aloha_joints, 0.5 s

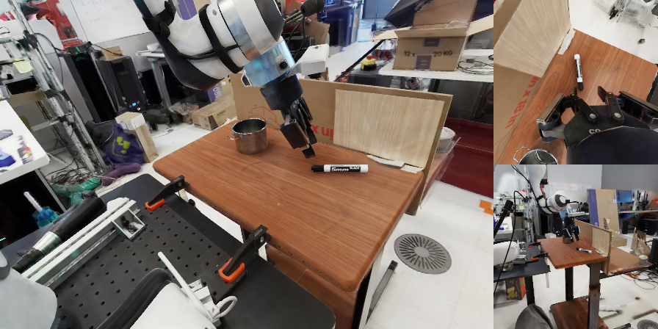R joints 5 24 -10 -129 -51 160 -77, 572 -70 74, 21 -35 -91, -86 -51 0, 53. Camera 162 -357 361, 52 66 -54, 72 -68 -13
[0.087, 0.427, -0.178, -2.248, -0.891, 2.788, -1.340, 0.61]

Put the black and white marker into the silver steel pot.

[0.079, 0.489, -0.192, -2.200, -0.948, 2.845, -1.376, 0.56]
